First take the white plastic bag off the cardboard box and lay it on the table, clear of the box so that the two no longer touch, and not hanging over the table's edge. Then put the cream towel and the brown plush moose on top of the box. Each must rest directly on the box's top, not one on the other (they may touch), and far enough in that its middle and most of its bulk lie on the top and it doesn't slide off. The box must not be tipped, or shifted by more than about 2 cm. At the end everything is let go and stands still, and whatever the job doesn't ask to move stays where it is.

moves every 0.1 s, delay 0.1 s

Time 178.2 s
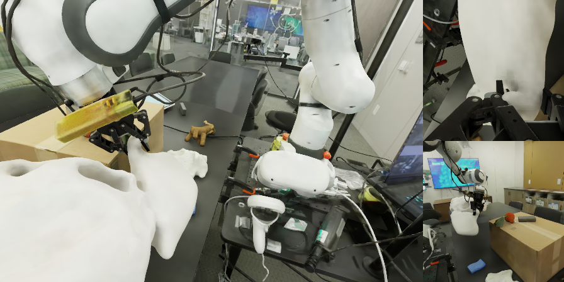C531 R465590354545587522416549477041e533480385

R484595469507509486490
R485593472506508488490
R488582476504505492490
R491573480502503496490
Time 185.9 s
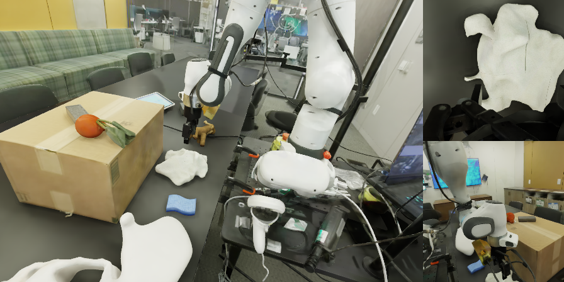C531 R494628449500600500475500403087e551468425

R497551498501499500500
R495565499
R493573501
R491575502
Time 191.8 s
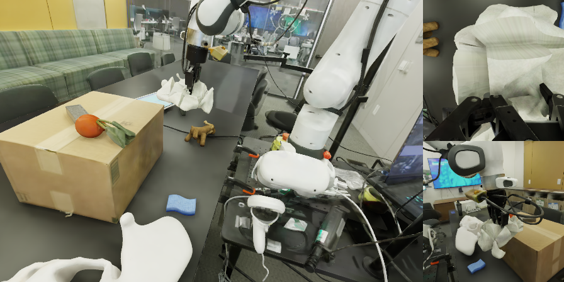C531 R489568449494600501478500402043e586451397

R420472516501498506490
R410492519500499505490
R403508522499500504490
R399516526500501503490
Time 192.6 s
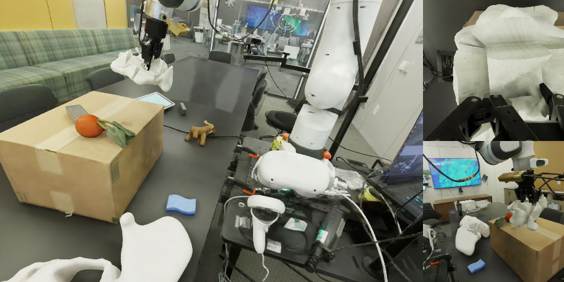C531 R444556457482598502483499401043e563458413

R397525529502501504490
R400535529502501504490
R415554527503502502490
R428569525503503501490
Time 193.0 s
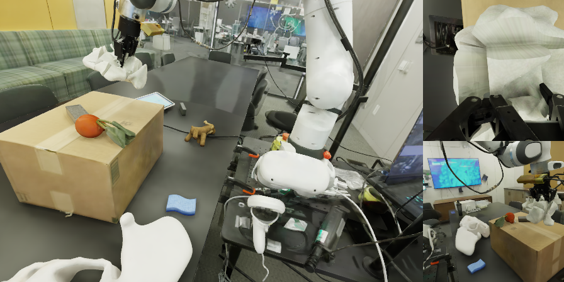C531 R418560462476597501485498401043e546472423

R447573521503503499490
R460570518503503499490
R470557516504503500490
R477545514505503501490
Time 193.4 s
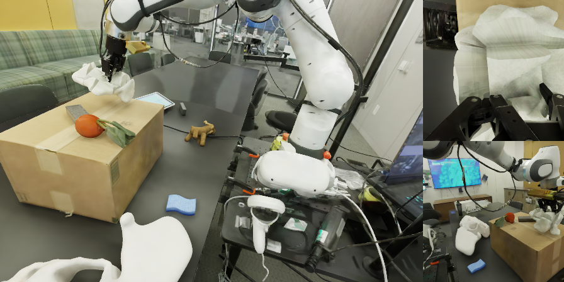C531 R406578466477597499485496401043e532488428

R482530512505502501490
R486520510506502501490
R488514509506502501540
R491512508506502501540
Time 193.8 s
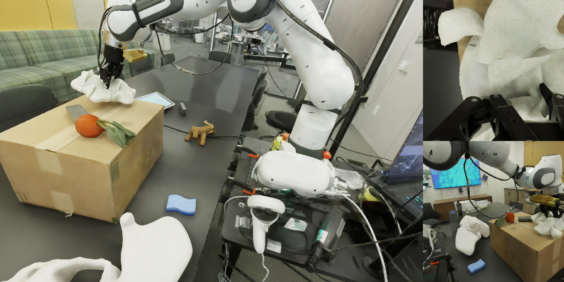C531 R403584467477597499485496401043e529494430

R492512508505502501540
R493513508505502500537
R493513506504502500528
R494510504503502501518
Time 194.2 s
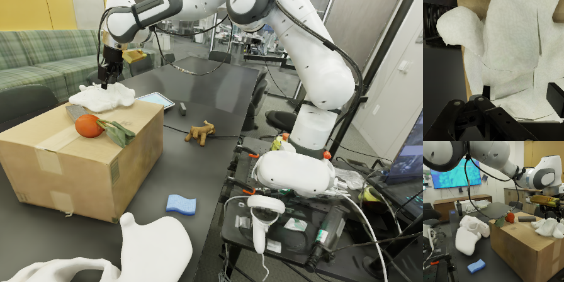C531 R402585468477597502484498401073e528495429

R496505502502501501510
hold
R501497501
R502497501
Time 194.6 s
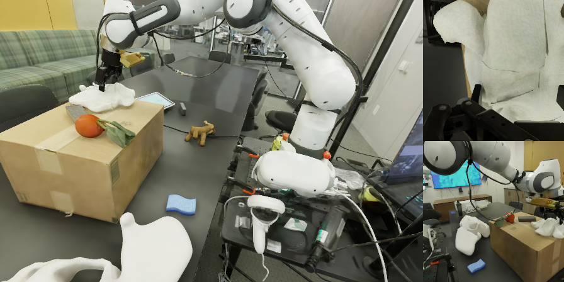C531 R400588469476597505483501401087e527497429

R502498500
R503499499
R503499499
R503499499
R503499499
R503499499
R503499499
R503499499
R503499499
R503499499
R503500499
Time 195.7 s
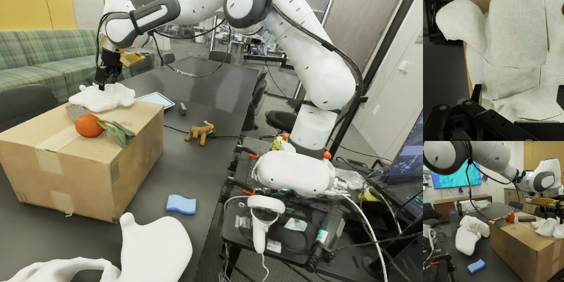C531 R400587469476597505483501401087e527497429

R503500499
R503501499
R503501499
R502500499
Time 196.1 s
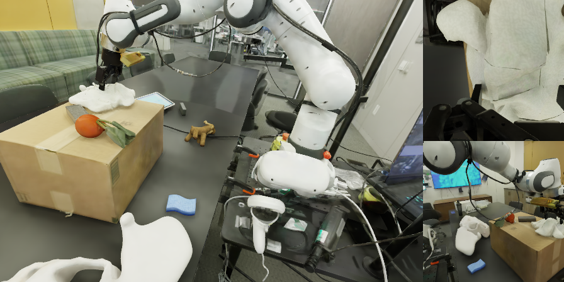C531 R400587470476597505483501401087e527497429

hold
hold
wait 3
R504482498499499499500
R508464498500498499500
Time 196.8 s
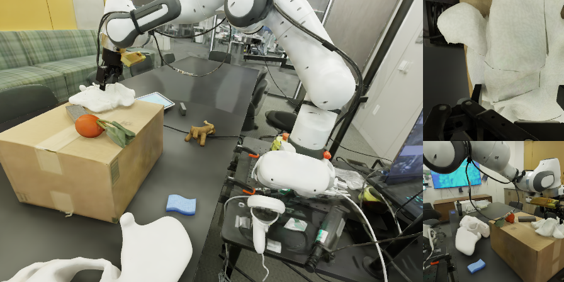C531 R401587469477597505483501401087e528495429

R525447506500494497500
R542438513501490496500
R563456525502486494500
R578476533502484493500
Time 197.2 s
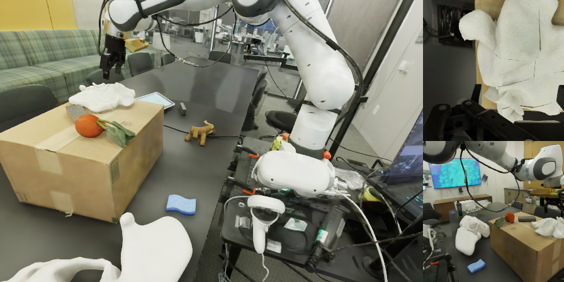C531 R409571473480598505490503401087e534486429

R586496537501483492500
R589507538501483492500
R588509537501483492500
R585508536501483493500
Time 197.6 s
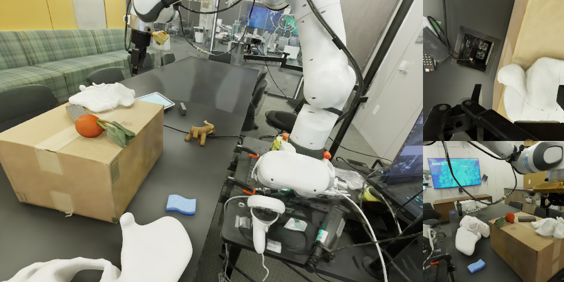C531 R432570485488599504505505400087e545476431

R582509535501482494500
R579512535502482494500
R576520536502482495500
R572528537503481495500
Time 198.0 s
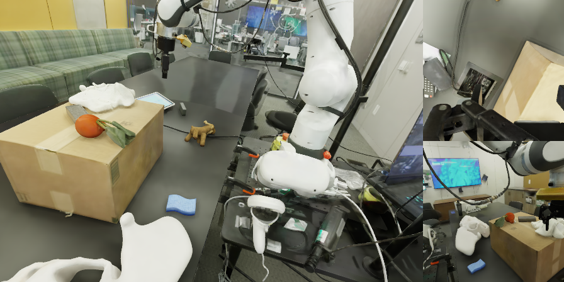C531 R459574497498600503522504403087e555469432

R567539538504481495500
R563547538505481495500
R556557536505481495500
R549564535505481495500
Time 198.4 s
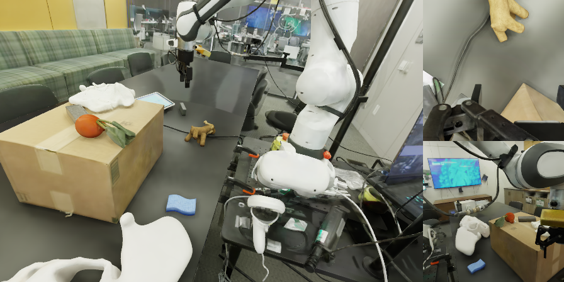C531 R485588507506600504541501409087e561468435

R540572533505481495500
R534579532505482495500
R528581530505483496500
R525580529504483496500
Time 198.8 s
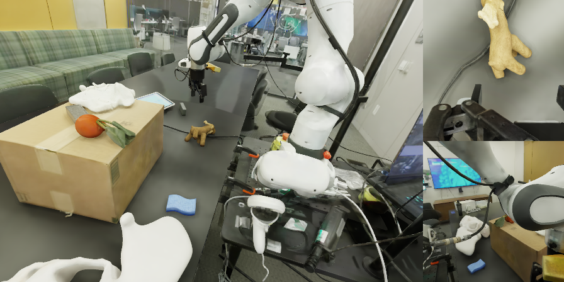C531 R499606513513599508554500416087e560472441

R519570528504485497500
R514560527504487498500
R503539523503491500500
R494521520503494501500
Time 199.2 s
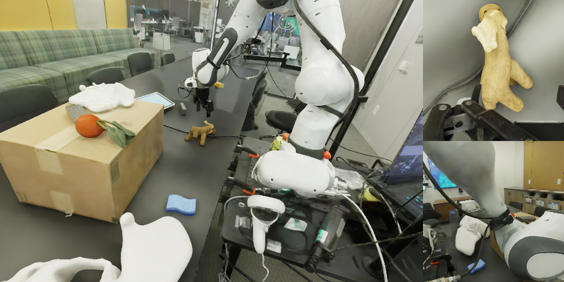C531 R510626516517598511564497424087e557480448

R488508518503496502500
R486502518504497502500
R486502517504497502500
R487503515503497502500
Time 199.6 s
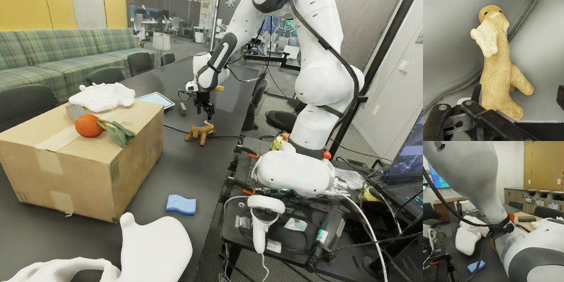C531 R510629518517598512566498425087e556483450

R490504512503498501500
R493505509
R496504505
R498503502
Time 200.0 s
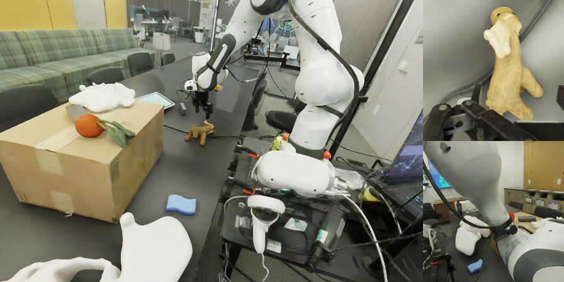C531 R508630521516598514568500426087e555484451

hold
hold
R501498499
R501498499
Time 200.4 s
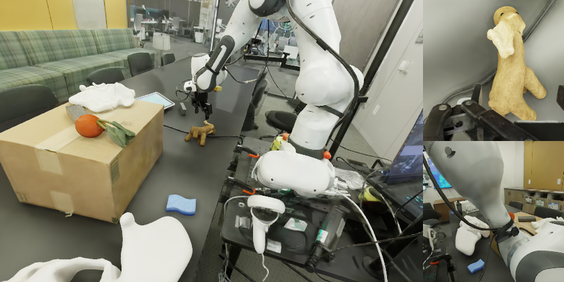C531 R507631522516598515568500427087e554485451

R501498498
R501498498
R501498498
R501498498
R501498498
R501498498
R501498498
R501498498
R501498498
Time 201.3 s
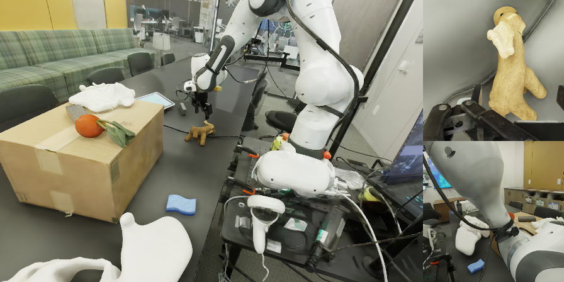C531 R507630522516598515568500426087e554485451

R501499498
R501499498
R501500498
R501500498
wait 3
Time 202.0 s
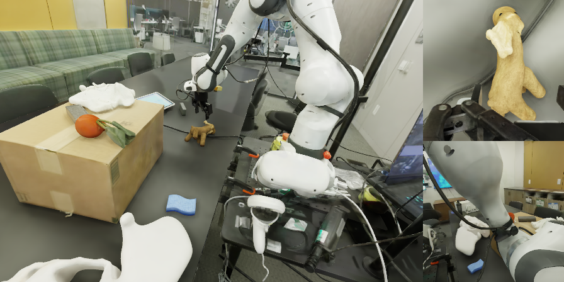C531 R508630521516598515568500426087e554486451

hold
R502517503
R505535505500499500500
R507554508
R507570512
R505571515
R501566518
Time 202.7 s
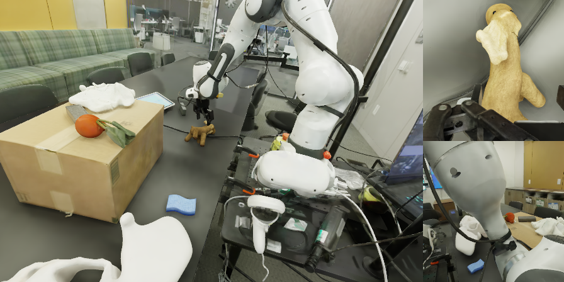C531 R511642520516598514568499427087e552491454

R498552518
R496541517
R494527515
R493517513
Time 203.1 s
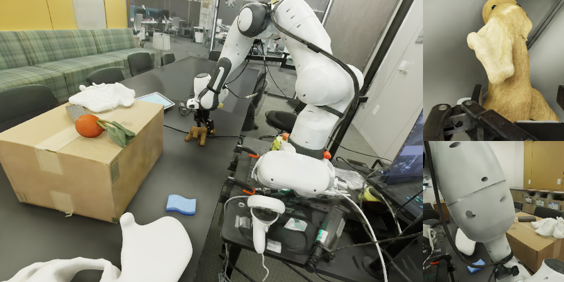C531 R513655522516598513568499427087e550501459

R494511511501499501460
R495509510501499501460
R496509509501499501460
R496509508501499501460
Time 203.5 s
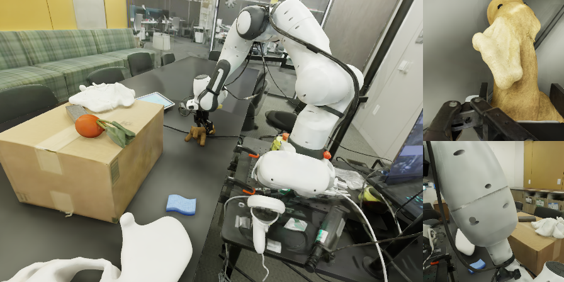C531 R513656523516598514568499427069e549503460

R497509507501499501460
R498509504500500500460
R500508502500500500460
R500507501500500500460
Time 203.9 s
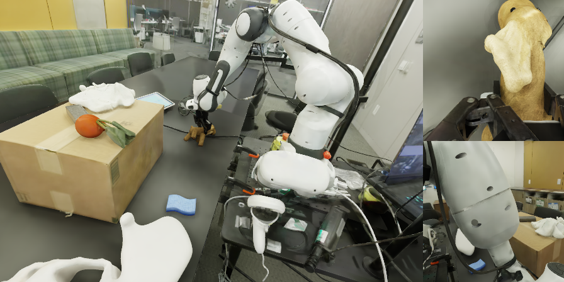C531 R512657525515598515568500427048e549504460

R501507500499500500460
R501507500
R501507499
R501507499
R501507499
R501497499
R501487499
R501472499
R502458498
R503460497
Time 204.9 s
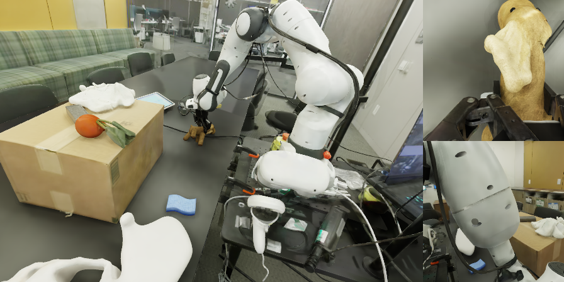C531 R510654527514598516568502427048e549503460

R506467492
R508477488497500499490
R509485486496500499490
R508488486496500499490
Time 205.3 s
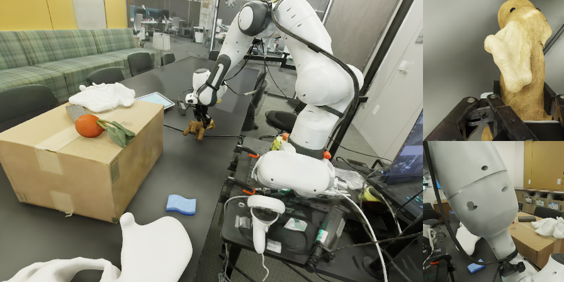C531 R510649528514597517568503427048e550499458

R508488487497500499490
R506488490
R505490493
R502494496
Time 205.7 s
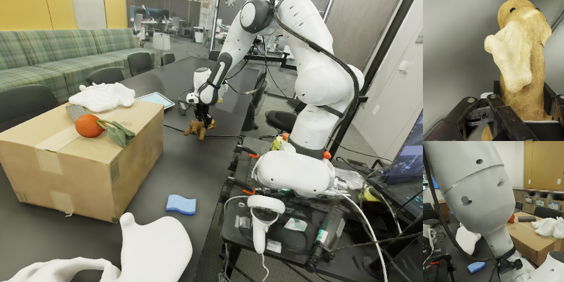C531 R512647526515598515569501427048e552497458

R501498498
hold
R499503501
R498503501
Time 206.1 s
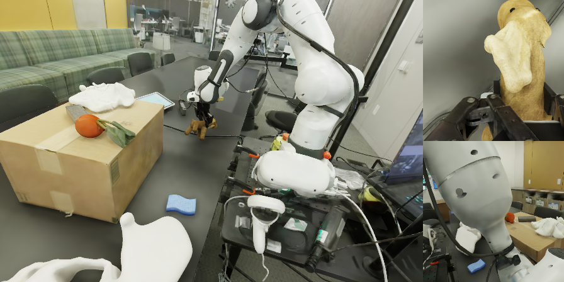C531 R512645525515598515568500427048e552495457

R498503502
R498503502
R498503502
R498503502
R498503502
R498503502
R498502502
R498502503
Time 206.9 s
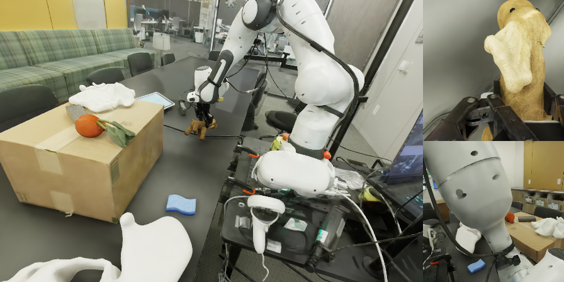C531 R512646524515598514568500427048e552495457

R497501503
R498501503
R498500502
hold
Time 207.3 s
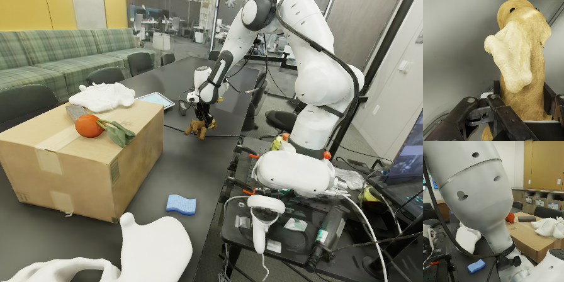C531 R512646525515598514568500427048e552496458

hold
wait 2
R496482495500498500490
R492464490
R486438483500496500490
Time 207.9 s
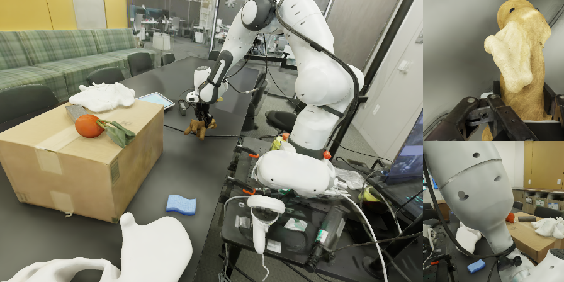C531 R510645525514598515569501428048e553493456

R486417476499495499490
R488404469499495498490
R492398465499494497490
R495399462499494497490
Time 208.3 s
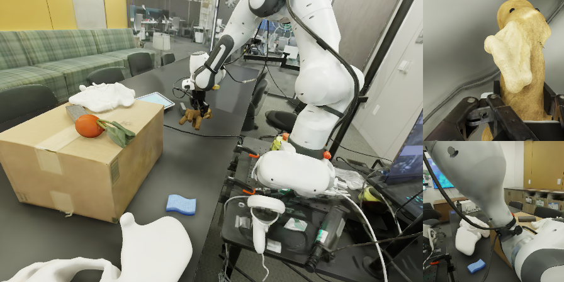C531 R502626523512598516572502431048e555484450

R496402461499494497490
R493407458499494498490
R489412456499494498490
R481421449499493498490
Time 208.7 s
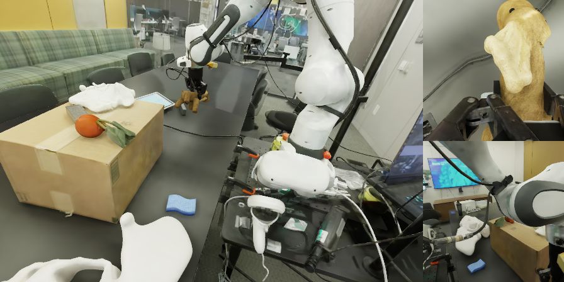C531 R493594513511598516577502436048e562468436

R475429444500493498490
R466443438500492498490
R461454435500492497490
R456470434500492497490
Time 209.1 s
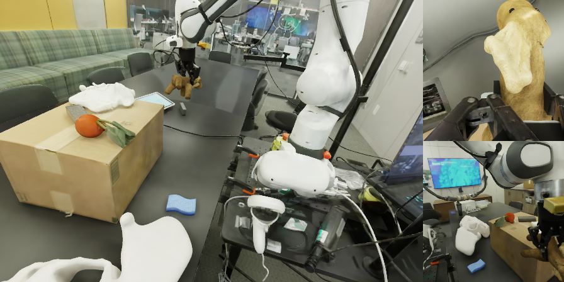C531 R482577498510598517582502442048e564462426

R451481435501494498490
R448491436501495498490
R446498438501495498490
R443503441501495498490
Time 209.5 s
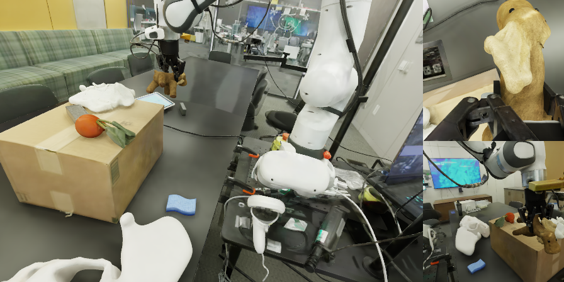C531 R465571476508598517587501451048e561461420

R441507444502495498490
R445521452503496498490
R448533459503497498490
R461544474503499498490
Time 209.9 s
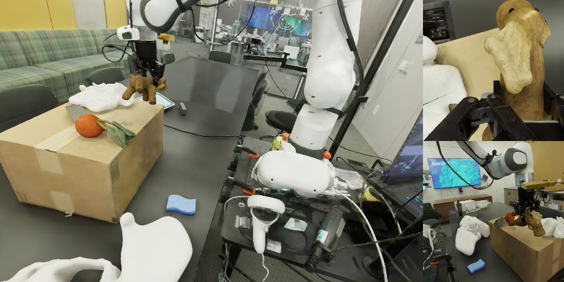C531 R447574455507598516591501458047e552465419

R471549487503501498490
R480544500504502499490
R485536506504502500490
R489520510504502501490
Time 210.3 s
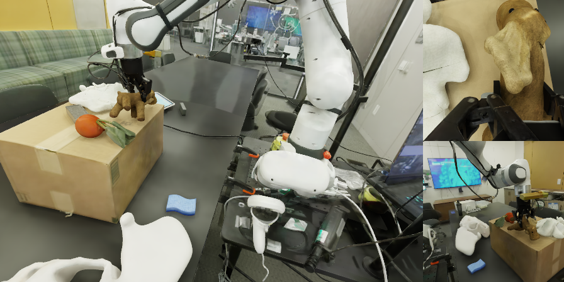C531 R440588447509598516592498460047e543473421

R492508511504502501490
R494501511505502501531
R496502510505502501531
R497502509505502501531
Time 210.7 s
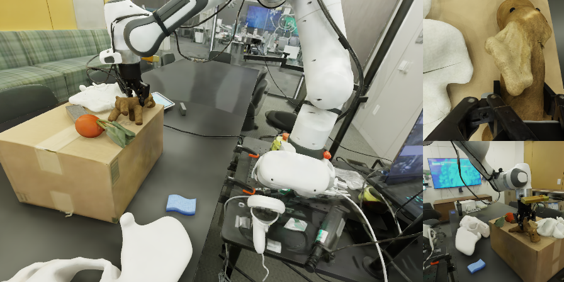C531 R438591447509598515591498459051e540476422

R497501509504501501524
R497501507503501501515
R498500505502501501505
R499500503
